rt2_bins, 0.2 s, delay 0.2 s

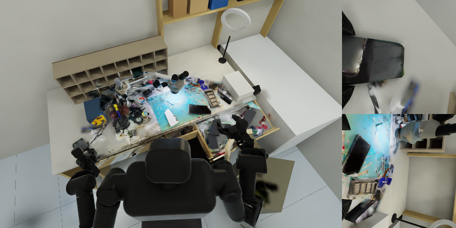R 390 -331 212, 90 30 -33, 34 -94 8, 94. L 266 535 15, 58 49 -65, 65 -76 0, 75. Camera -126 -7 1145, 51 -1 -86, -4 -100 -1

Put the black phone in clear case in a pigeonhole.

0 160 137 107 104 156 166 0 160 123 157 128 128 120 93
